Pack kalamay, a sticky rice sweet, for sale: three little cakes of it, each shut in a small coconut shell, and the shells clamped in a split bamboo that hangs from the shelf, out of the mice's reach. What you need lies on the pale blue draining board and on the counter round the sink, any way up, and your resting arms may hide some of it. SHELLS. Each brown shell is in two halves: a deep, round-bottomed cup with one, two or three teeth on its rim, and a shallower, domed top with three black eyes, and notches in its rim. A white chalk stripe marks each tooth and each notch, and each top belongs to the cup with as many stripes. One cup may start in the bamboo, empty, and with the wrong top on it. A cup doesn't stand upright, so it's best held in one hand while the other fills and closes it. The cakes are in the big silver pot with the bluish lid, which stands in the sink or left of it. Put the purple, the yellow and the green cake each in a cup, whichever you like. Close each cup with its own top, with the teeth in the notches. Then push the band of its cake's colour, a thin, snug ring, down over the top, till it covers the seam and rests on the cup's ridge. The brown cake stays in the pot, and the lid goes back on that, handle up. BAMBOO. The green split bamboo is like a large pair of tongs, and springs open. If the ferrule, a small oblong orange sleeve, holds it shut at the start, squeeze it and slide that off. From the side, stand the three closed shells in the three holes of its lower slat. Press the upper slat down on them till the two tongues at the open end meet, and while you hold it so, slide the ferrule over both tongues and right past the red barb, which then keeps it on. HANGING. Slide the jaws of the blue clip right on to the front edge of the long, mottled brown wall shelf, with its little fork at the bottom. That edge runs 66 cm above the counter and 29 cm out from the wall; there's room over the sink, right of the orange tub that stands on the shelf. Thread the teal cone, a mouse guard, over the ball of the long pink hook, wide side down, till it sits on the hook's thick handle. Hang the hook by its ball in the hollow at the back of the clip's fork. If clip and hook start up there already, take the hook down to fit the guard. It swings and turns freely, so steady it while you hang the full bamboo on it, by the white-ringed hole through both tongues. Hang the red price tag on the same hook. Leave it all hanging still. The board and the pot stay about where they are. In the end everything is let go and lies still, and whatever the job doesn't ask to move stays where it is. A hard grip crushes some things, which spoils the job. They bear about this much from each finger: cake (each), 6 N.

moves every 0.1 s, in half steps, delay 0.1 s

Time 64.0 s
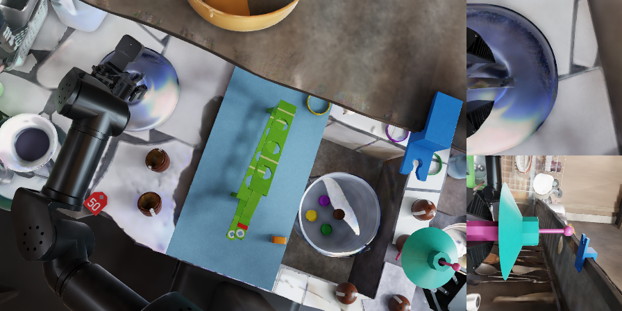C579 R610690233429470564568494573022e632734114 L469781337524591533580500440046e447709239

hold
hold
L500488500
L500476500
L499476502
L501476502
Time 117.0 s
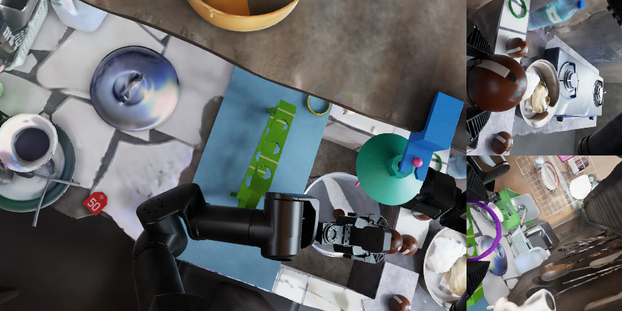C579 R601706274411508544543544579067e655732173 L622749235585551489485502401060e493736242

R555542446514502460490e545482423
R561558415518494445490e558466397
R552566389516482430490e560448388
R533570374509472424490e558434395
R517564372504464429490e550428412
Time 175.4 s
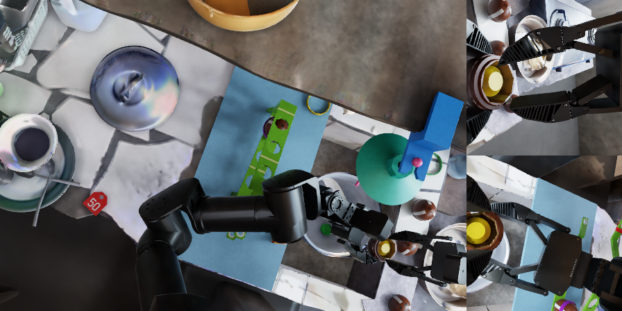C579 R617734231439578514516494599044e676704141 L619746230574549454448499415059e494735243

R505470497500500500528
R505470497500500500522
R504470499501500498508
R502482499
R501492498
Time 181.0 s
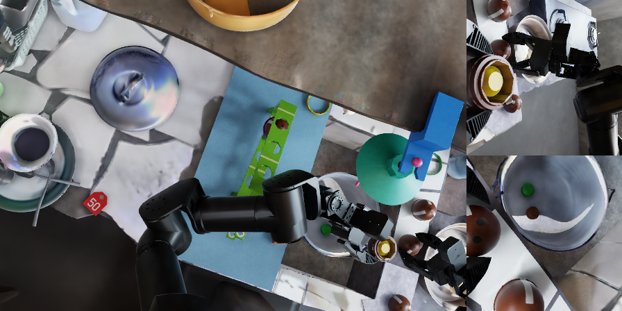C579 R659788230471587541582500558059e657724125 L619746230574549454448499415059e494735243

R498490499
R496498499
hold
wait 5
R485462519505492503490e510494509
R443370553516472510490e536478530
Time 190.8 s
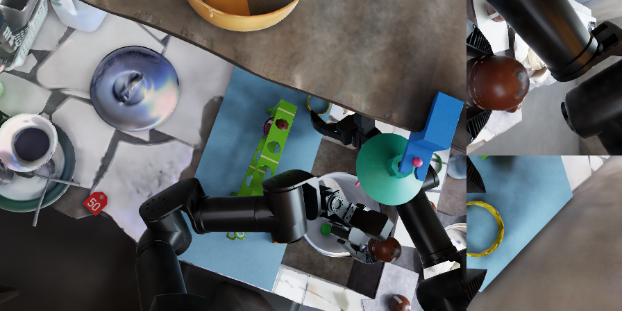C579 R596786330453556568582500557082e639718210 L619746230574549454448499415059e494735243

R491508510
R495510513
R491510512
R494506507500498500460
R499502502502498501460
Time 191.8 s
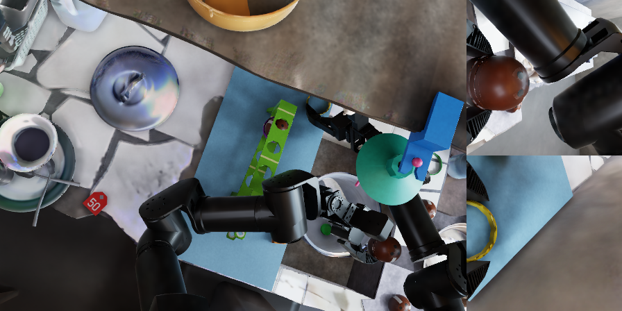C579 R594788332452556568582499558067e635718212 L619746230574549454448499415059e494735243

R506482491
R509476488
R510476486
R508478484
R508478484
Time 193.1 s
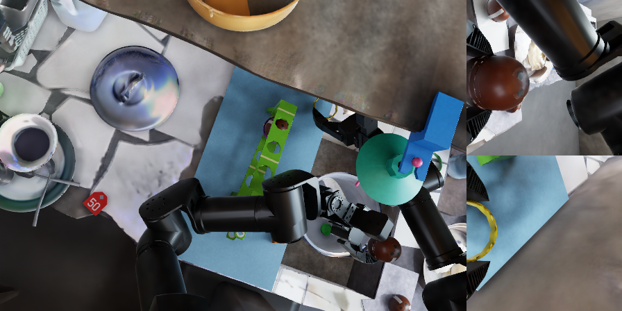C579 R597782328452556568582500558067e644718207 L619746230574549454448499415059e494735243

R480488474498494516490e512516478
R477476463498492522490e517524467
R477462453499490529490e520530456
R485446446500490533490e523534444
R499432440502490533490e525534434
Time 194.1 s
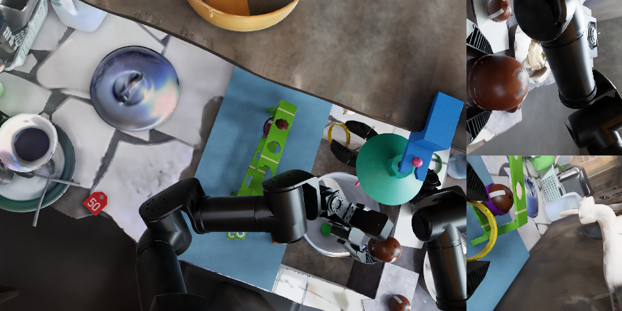C579 R600751297420523556560530574067e655730178 L619746230574549454448499415059e494735243

R570404390515488504490e527502404
R562412382516486496490e525496405
R553420384515484491490e523488413
R540432384512482487490e521482421
R529444390508484484490e519478428
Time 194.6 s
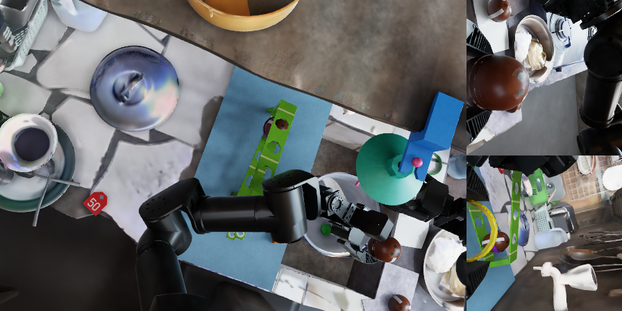C579 R614730268413519546549518585067e661729156 L619746230574549454448499415059e494735243

R518454399505484483490e517476436
R511466412503484482490e514476448
R504474429502488484490e511478457
R501484447501490488490e508484469
R500492467500494492490e505490483
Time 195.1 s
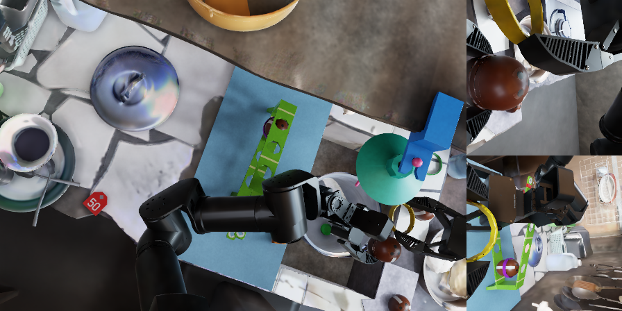C579 R616721247411529536540510591067e665724144 L619746230574549454448499415059e494735243

R501498488e502496492
R499500496
hold
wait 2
R496504483503498497490e487512488
R494512445509496490490e460532456
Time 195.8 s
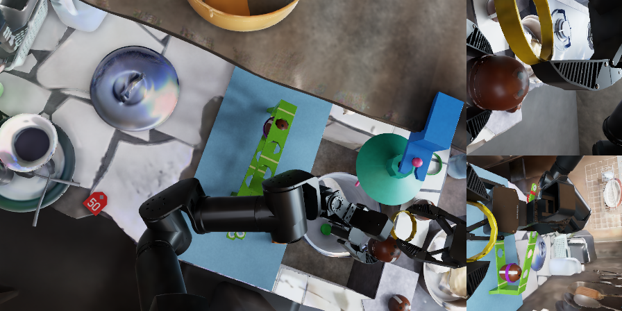C579 R616721244412532535540508591067e663724139 L619746230574549454448499415059e494735243

R497520415511498482490e436540430
R503518426506502483490e442528435
R503506466502502492490e473512468
R500500492
hold
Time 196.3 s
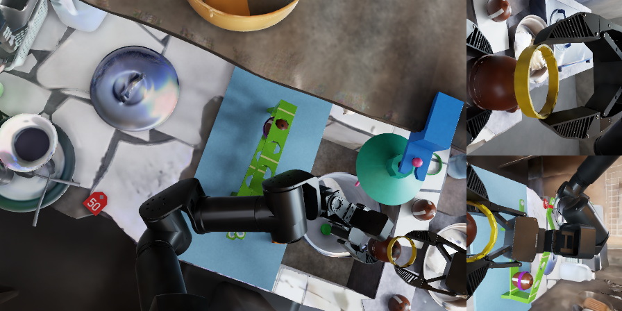C579 R616724232415539537540500592067e654729130 L619746230574549454448499415059e494735243

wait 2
R498512499
R494524498502500499490
R494520498
R496520501
R495526503
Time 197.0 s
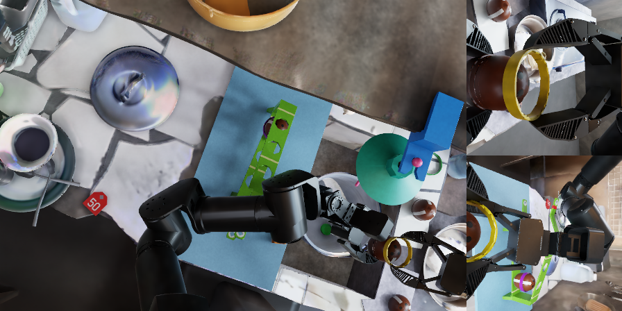C579 R615728231416539537539498592067e652730128 L619746230574549454448499415059e494735243

R495522503
R495520503
R497524503
R497526503
R497520503
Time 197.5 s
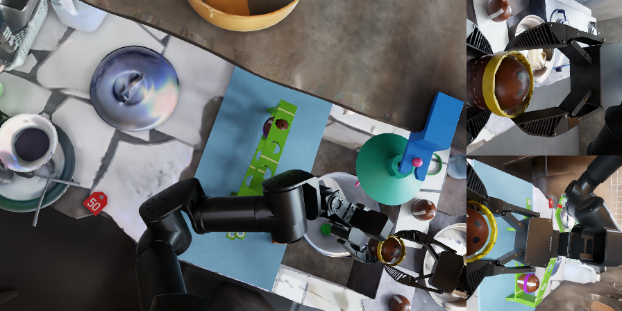C579 R614734232416539537539498592067e651731127 L619746230574549454448499415059e494735243

R497518503
R498518501
R498518501
R498518501
R498512501
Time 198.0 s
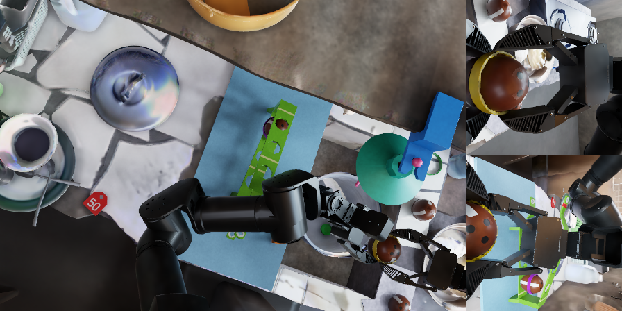C579 R614738232416539537540498592067e650732127 L619746230574549454448499415059e494735243

R498506501
R499504502500500500516
R500502500500500500516
R500502500500500500514
R500502500500502500507
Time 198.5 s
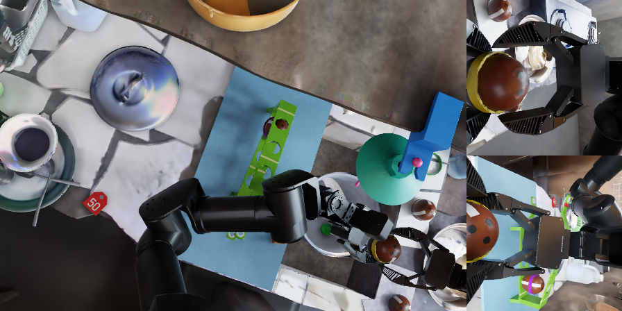C579 R614738232416539537540498592081e649732127 L619746230574549454448499415059e494735243

hold
hold
hold
hold
R507490498
R514480495
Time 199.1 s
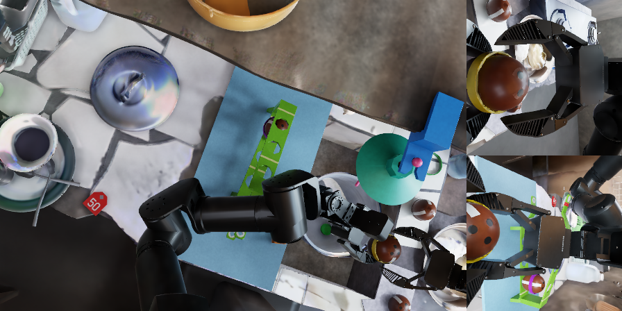C579 R614738232416539538541498591082e649731126 L619746230574549454448499415059e494735243

R517476492
R517476492
R517476492e517484496
R517476492e520482495
R519478492
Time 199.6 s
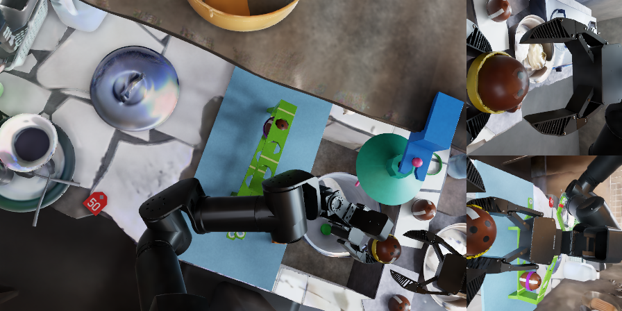C579 R618732230416539538540498591082e652729126 L619746230574549454448499415059e494735243

R517478492
R510486494
R503494497
hold
hold
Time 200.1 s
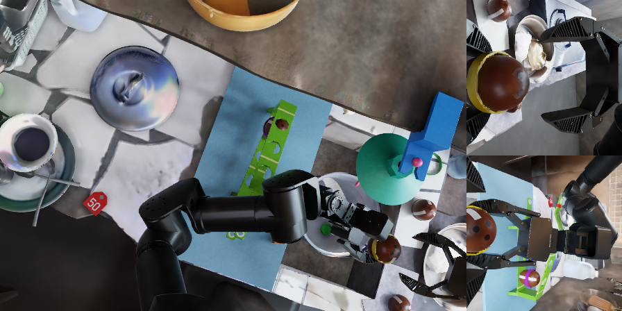C579 R620729229416539538540498591082e653728125 L619746230574549454448499415059e494736242

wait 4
L501498504e498500499
L501488521499494496490e494506492
L498478549497486489490e484512483
L489470574494480484490e474518475
L477468597492474481490e465520466
L463470618493470480490e461522459
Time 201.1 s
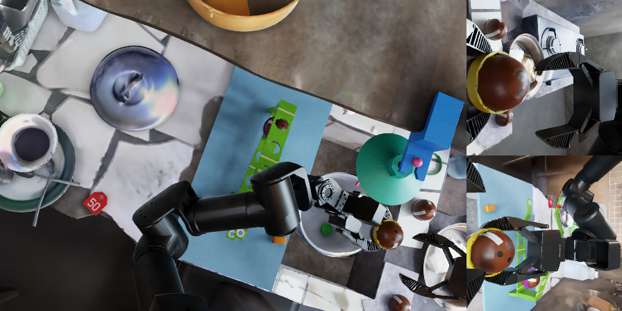C579 R620729229416539538540498591082e653728125 L617739243584539462459501409059e490738238

L442476636495466478490e454522453
L418482648497460479490e448520447
L394492654501458482490e445518442
L372500651502456486490e445514440
L351508643505456489490e444510438
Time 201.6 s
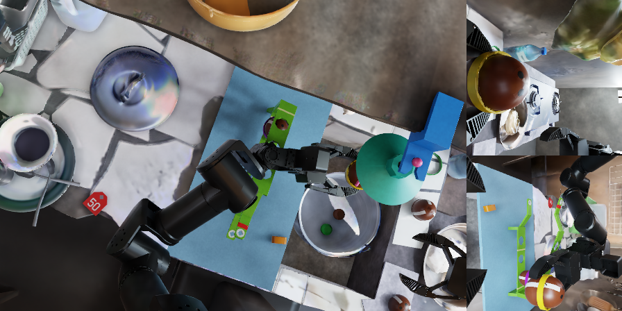C579 R620729229416539538540498591082e653728125 L596733280598521493492506401059e478743225

L339512627508458494490e444504438
L331516611509460498490e445498440
L331514592512462501490e447494443
L341514572512466503490e452492446
L356512553511472505490e459490452
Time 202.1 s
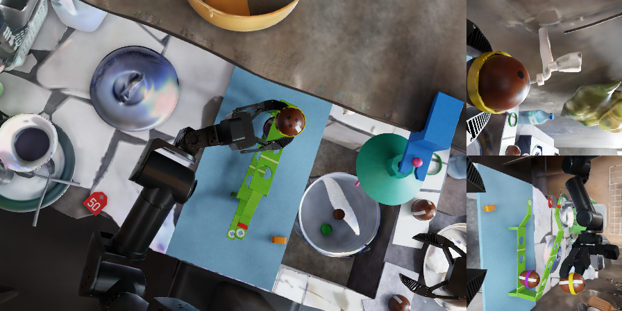C579 R620729229416539538540498591082e653728125 L556734306595516528525517405059e466743212

L380508539509478506490e466490462
L411506524507484506490e476492473
L445504513505490505490e486494482
L476506504e494496492
L496502501
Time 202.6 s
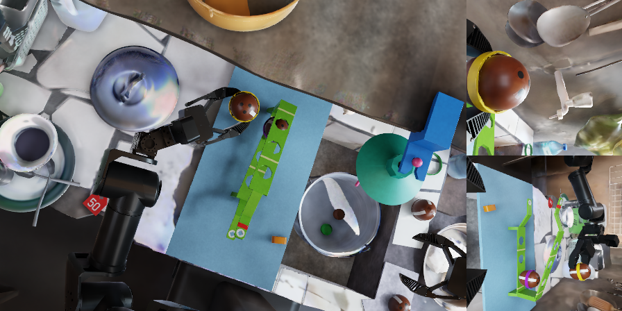C579 R620729229416539538540498591082e653728125 L536735312590518541536523410059e461742204

hold
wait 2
L510588461483508504490e507508475
L528738369453524513490e520518423
L523700388458518510490e517516434
L518654391466514505490e515508444
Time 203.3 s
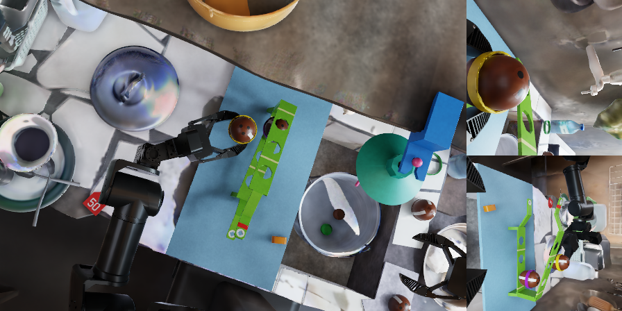C579 R620729229416539538540498591082e653728125 L540765295592530526526505404059e462743198

L507572442485510502490e507504473
L505544466489504501490
hold
hold
hold
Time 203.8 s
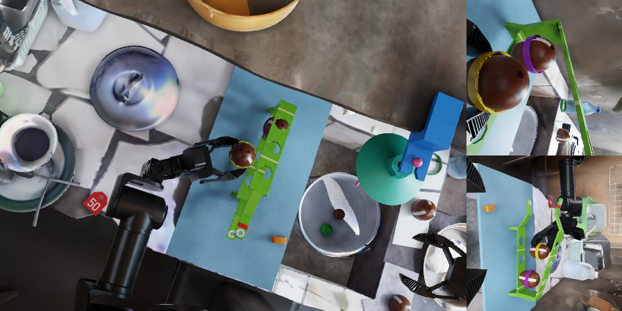C579 R620729229416539538540498591082e653728125 L541774288592532520522499402059e464744192

hold
R500500500500500500494 L510500501
R500500500500500500494 L525500500499500504490
R500500500500500500495 L523500498
L525496498
L529500501
Re509488496 L525498498
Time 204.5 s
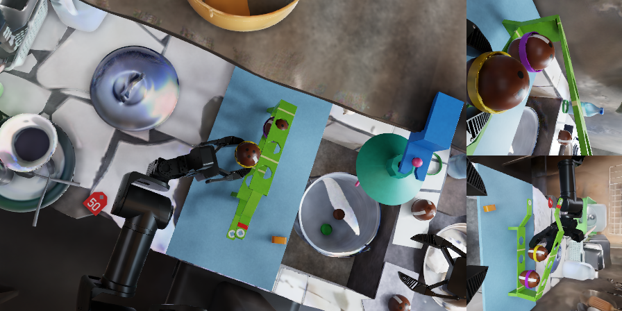C579 R620729229416539538540498591077e653728125 L546774288592534521522500402059e465745193

Re512486495 L523498500
L527500501
L525498500
L525498500
L527500501
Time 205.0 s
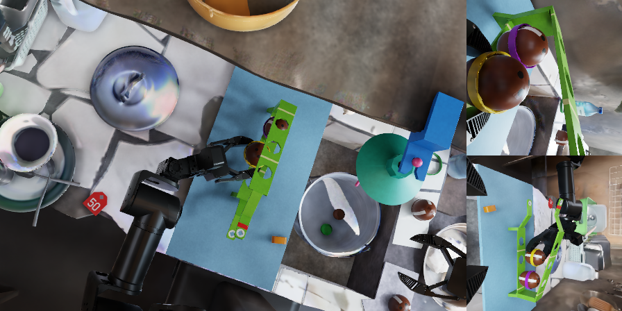C579 R620729229416539538540498592077e654726125 L551774289592534521522500402059e467746194

L527500499
L523500498
L519502499
L516504500
L510510501
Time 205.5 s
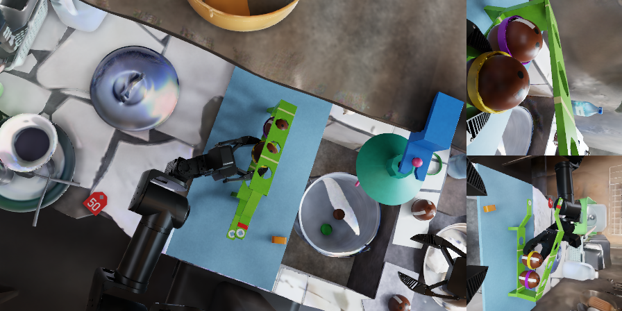C579 R620729229416539538540498592077e654726124 L556774289592534520522500402059e469747195

L506514500
L504514499
L504514499
Re507492498 L504508499
Re507492498 L502508499
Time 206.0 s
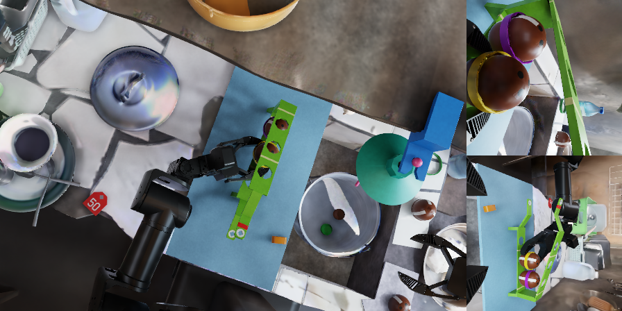C579 R620729229416539538540498591077e655726124 L557776289592534520522500402059e470747196

L501504498
L501502498
L502502499498500501514
L502502499498500501512
L501502498498500501510
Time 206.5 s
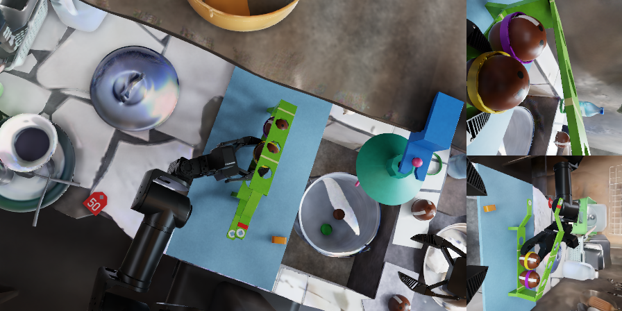C579 R620729229416539538540498591077e655725124 L557776289592534520522499402066e470747196

hold
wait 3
L494500498
L488498497
L482496497
L482496497
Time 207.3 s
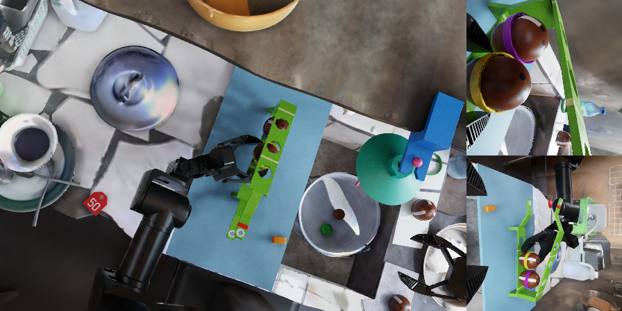C579 R620729229416539538540498592077e655725124 L555776288592535520522499402070e469747195

L480496499
L482496499
L482496499
L486496498
L486496498
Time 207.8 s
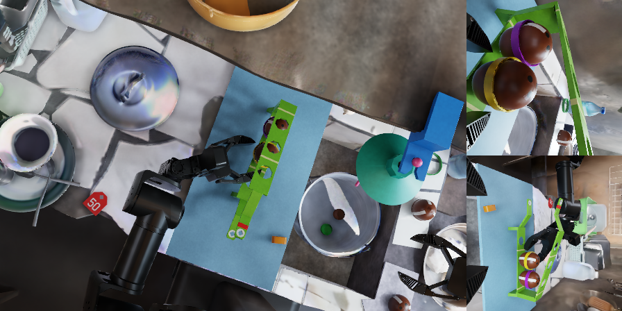C579 R620729229416539538540498592077e655725124 L551776288591535520522499402070e467746194

L488496499
L487496501
L489496501
L490496499
L490496499
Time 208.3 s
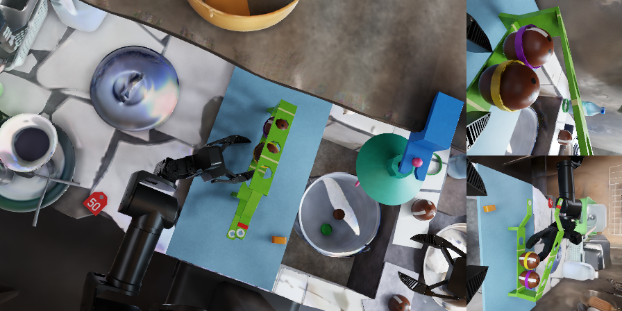C579 R620729229416539538540498591077e655725124 L548775288591535520522499402070e466745194

L492496500
L494496500
L494498498
L492496500
L492496500
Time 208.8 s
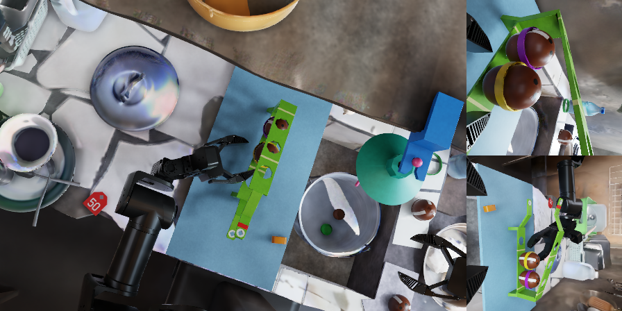C579 R620729229416539538540498591077e655725124 L547775288592535520522499402070e465745193

L492496500
L492498500
L492498500
L492498500
L492498500
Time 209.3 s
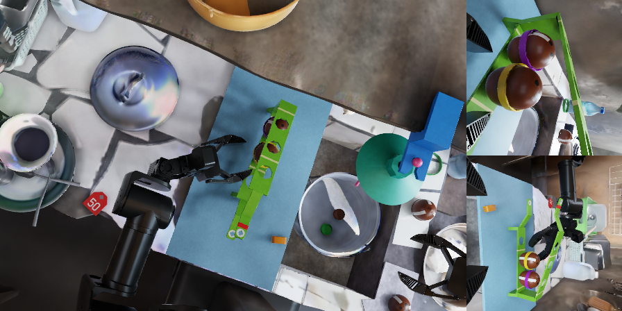C579 R620729229416539538540498591077e655725124 L545774288592535520522499402070e465745193

L494498500
L496498499
hold
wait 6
R512520516495504497500e514492510
R550572552482514483500e544470530
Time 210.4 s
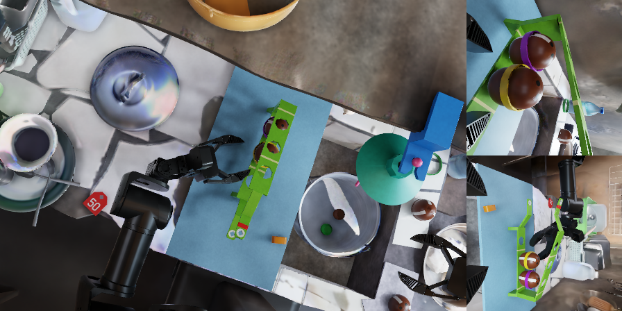C579 R621730230417540538541499591077e658722126 L544774288592535520522499402070e464744193

R605630579468528463500e574442550
R658660574462536447500e583422555
R682648545465536443500e568418547
R642596516476524459500e544440530
R564538500490510483500e517474513
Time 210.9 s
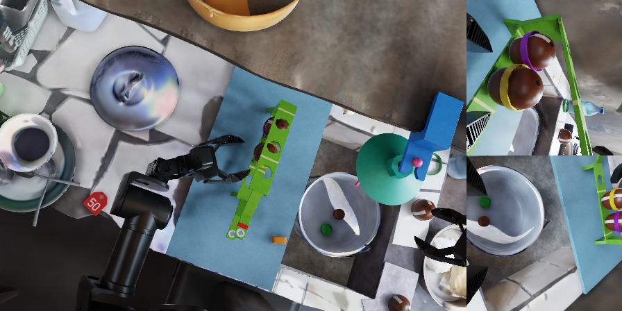C579 R657763245452578541565500576077e671710134 L544774288592535520522499402070e464744193

R513508499
hold
hold
hold
R509510506498504499500e500502506
R530540520496514499500e501508519
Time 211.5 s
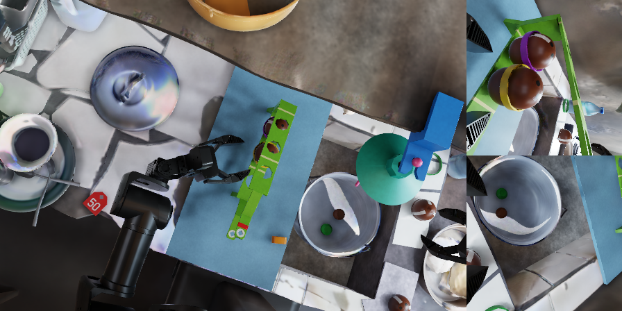C579 R659764245454579541566499575077e673707137 L544774288592535520522499402070e464744193

R552576530493526496500e502514532
R565596529489532493500e502516540
R561590520488528491500e502512540
R543562509491518494500e503506530
R518526503497508497500e501502513
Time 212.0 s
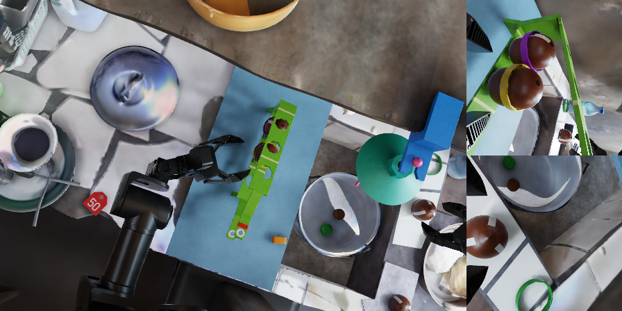C579 R673784251469584544581500558077e674710143 L544774288592535520522499402070e464744193

R506506502
hold
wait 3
R497508505
R492518508
R493514504
